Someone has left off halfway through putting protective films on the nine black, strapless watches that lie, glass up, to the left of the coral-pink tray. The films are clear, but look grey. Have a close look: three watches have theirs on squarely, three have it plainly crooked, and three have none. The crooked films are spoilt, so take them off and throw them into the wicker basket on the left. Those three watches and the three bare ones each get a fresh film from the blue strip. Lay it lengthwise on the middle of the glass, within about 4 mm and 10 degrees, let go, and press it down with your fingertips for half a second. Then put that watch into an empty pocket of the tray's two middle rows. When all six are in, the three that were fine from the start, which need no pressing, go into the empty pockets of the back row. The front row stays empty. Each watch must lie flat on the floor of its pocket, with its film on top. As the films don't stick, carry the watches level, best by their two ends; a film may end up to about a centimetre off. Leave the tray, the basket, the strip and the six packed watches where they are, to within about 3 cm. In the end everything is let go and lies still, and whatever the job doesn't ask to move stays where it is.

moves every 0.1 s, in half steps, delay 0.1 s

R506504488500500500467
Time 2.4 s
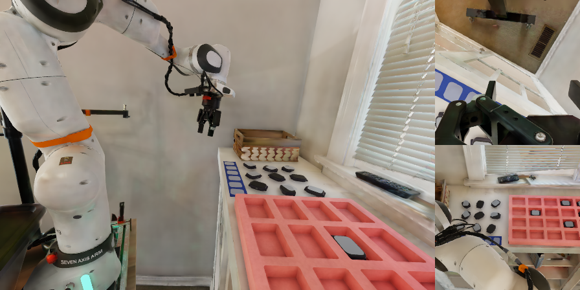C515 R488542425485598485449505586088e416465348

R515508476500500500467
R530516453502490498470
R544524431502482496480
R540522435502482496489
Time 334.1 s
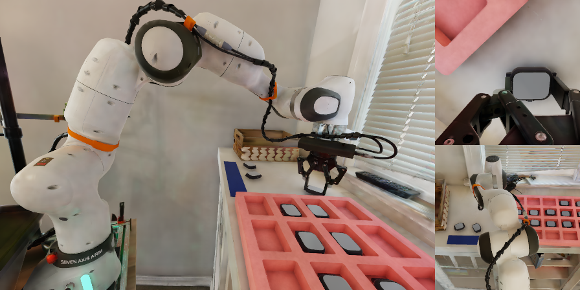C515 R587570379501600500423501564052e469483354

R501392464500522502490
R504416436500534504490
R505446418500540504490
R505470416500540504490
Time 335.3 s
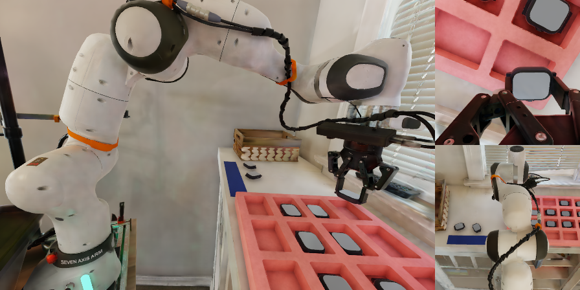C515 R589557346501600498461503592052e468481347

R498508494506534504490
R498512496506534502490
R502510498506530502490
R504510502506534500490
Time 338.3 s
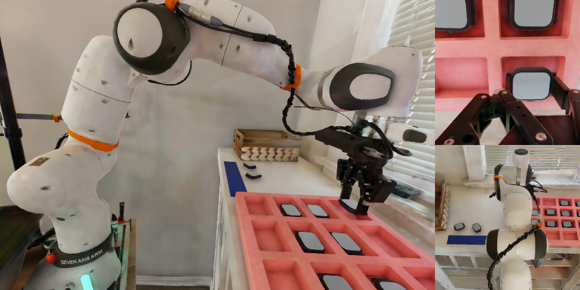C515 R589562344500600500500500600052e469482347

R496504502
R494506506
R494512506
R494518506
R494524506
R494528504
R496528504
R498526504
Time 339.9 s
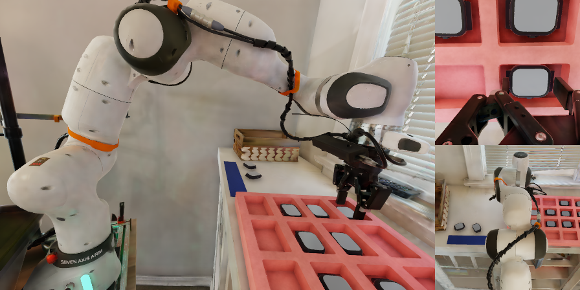C515 R588567345499600500500500600065e469482347

R498504500500500498491
R498504500500500498491
R496500500
R496494500
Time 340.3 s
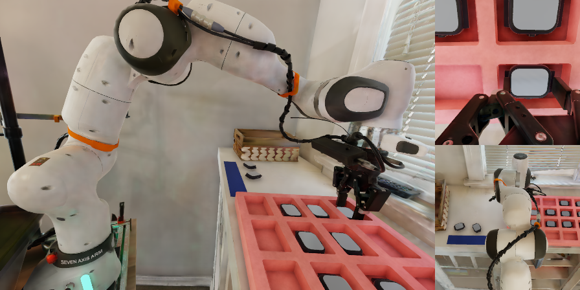C515 R589568345500600500500500600056e469482347

R496494500
R496494500
R496494500
R496496498
hold
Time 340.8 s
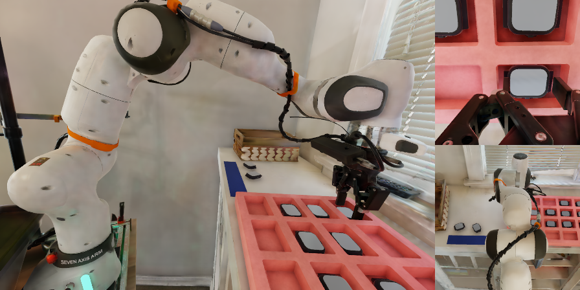C515 R588567345500600500499500600056e468482347

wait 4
R500492498
R500484498
R500470500
R500458500
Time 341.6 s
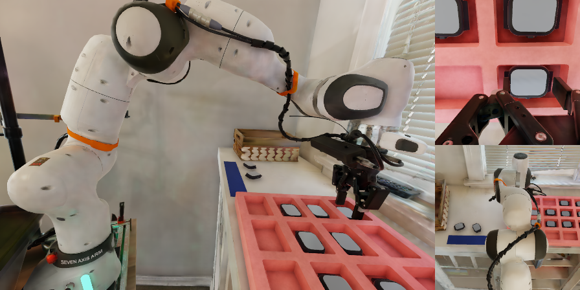C515 R588567345501600500500500600056e468481347

R490448512498508502500
R481442525498516502500
R464454547498524502512
R452468563498526502512
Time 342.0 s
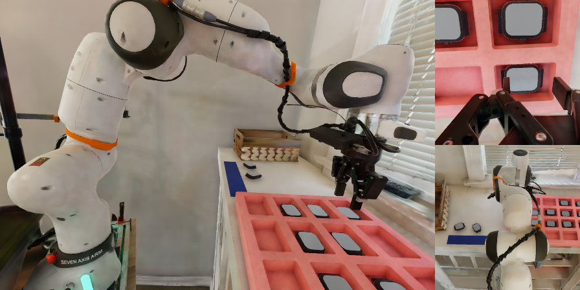C515 R586560347501600501504499600057e465479347

R444484566496526502510
R434494568496526504500
R430500568496526502500
R428500568496526500500
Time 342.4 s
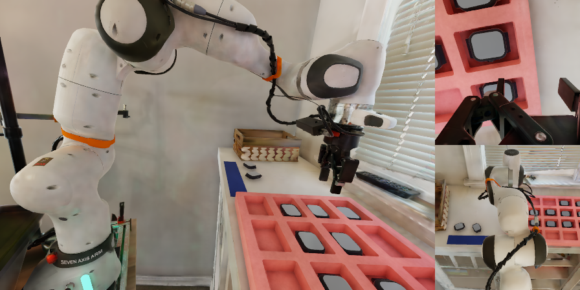C515 R578557359499600502519499598068e459476349

R447500546496520500500
R450500546496520498500
R450500548496522496500
R446502558496524496500
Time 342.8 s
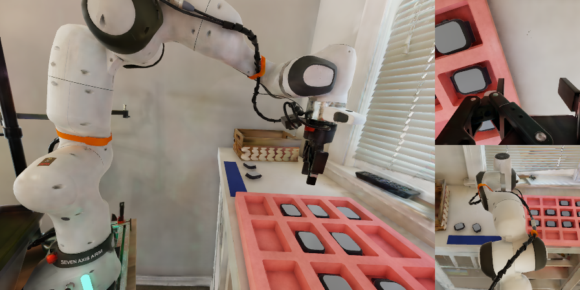C515 R569557368498600501530500595068e452472350

R458500547498518496500
R456500551498520496500
R454498553498522496500
R448500560498524496500
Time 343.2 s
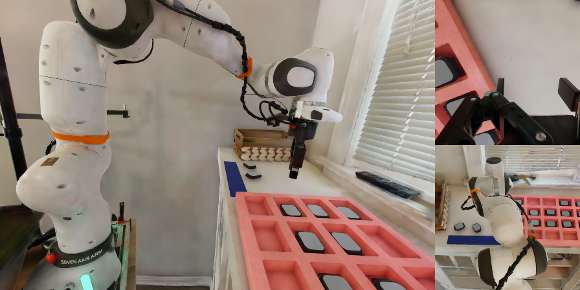C515 R561557377497600501540500592068e446470351

R462498547496518496500
R460498549496520494500
R458498553498522494500
R450498560498526496500
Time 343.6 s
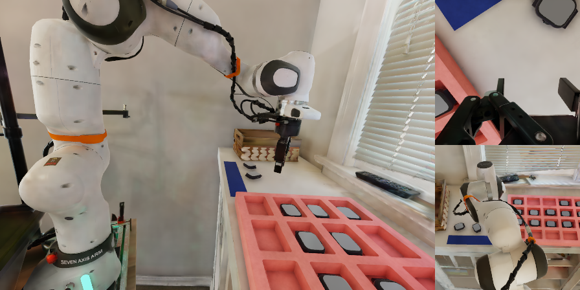C515 R554557386498600501549500587068e442469351

R462498547498518496500
R460502549498520496500
R460506551498522494500
R454510559498524496500
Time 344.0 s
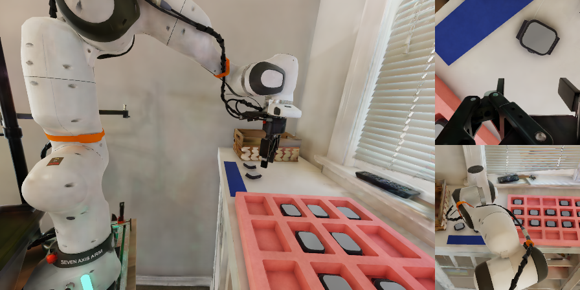C515 R546558394498600501558501581068e438468351

R466508547498518496500
R477522535498522496500
R487534522500524494500
R493542516500524494500
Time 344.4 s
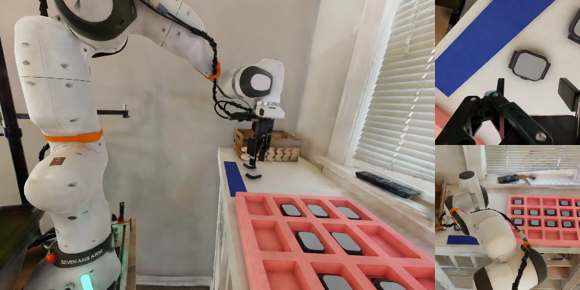C515 R540561402498600500566501575068e435467351

R498532512500518496500
R502528508500520496500
R508522506500520496500
R510522504500520496500
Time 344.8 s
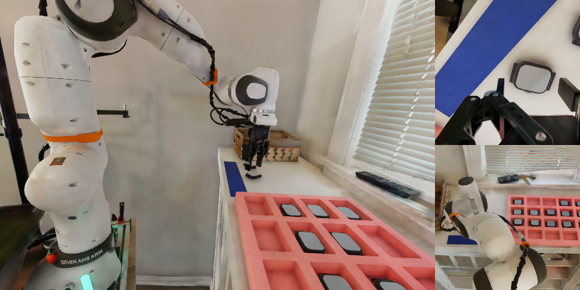C515 R538566402498600500574501568068e435467352

R512520504500518496500
R512520506500522496500
R514520506500526498500
R514518506500526498500
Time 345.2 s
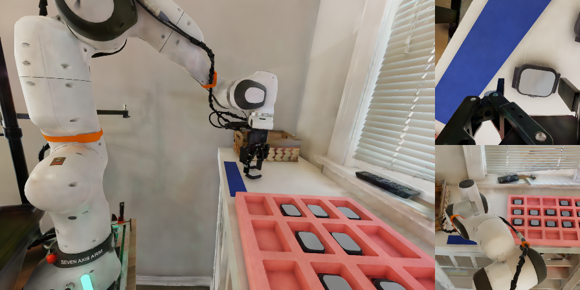C515 R537569402499600500579501561068e435467352

R516516509500524498500
R518516509500520498500
R518512509500514498500
R518508509500508498500
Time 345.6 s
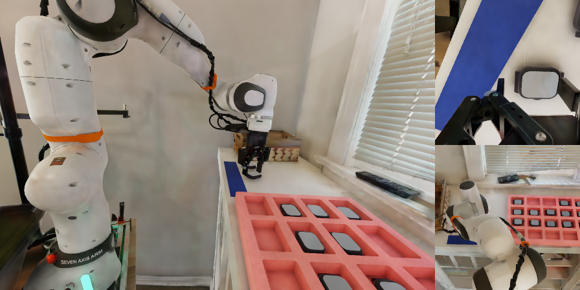C515 R537571402499600500586501551068e435467352

R518504509
R518502509
R518502509
R518502509
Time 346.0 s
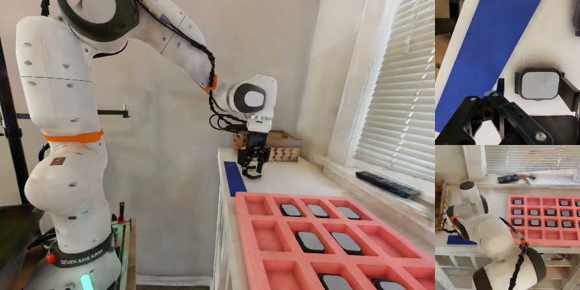C515 R537571402499600500587501550068e436467352

R516502509
R514502506
R510500504
R508498502
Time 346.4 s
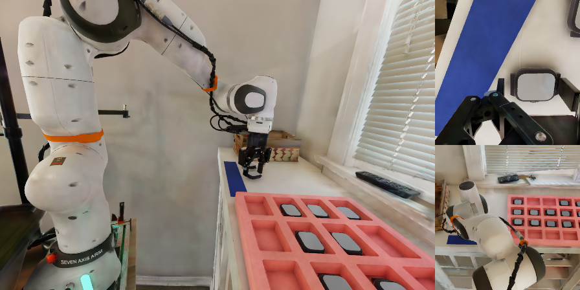C515 R539572403499600501587500549068e437468352

R506498498
R502498496
R500498496
R498498498
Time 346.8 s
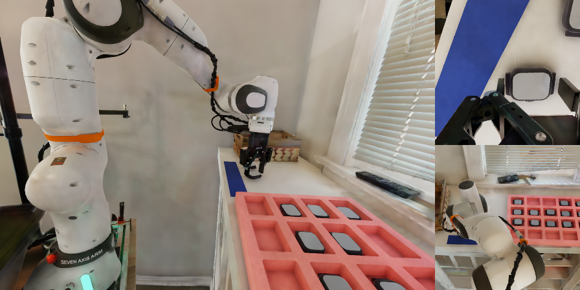C515 R540572403500600500587500549068e437468353

hold
R496500498
R496500498
R496500498
R496500498
R496500498
R496500498
R496500498
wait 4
R498500500500500500488
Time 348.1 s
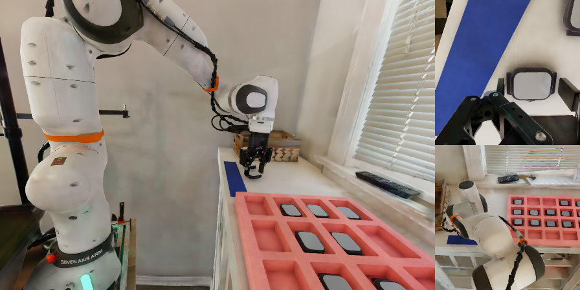C515 R539572403499600500587500549068e437468353

R498500500500500500488
R498504500500500500491
R498508500
R498508500
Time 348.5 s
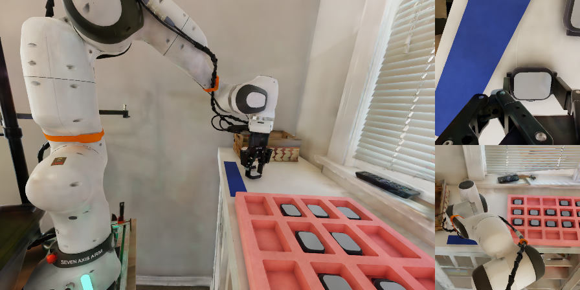C515 R539572403499600500587500549056e437468353

R498508500
R498508502500500498460
R498508500500500498460
R496510500500500500460
R498510500500500500460
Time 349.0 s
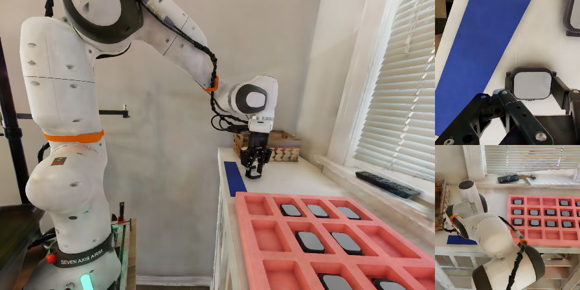C515 R539571403500600500587500550052e437468353

R498510500500500500460
R498510500
R498510500
R498510500
R498510500
R498510500
R498510500
R498510500
R498510500
R498510500
R498510500
R498510500
R498510500
R498496500
R498482500
R498452498
R500422498
R515408474500494500490
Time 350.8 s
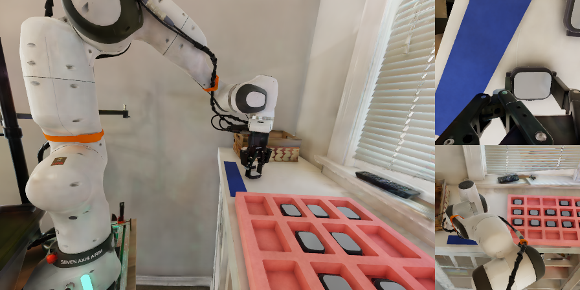C515 R539570403499600500587501549052e437468352

R529406455500490498490
R536418443500486498490
R544442429500480500490
R549462422502476500490
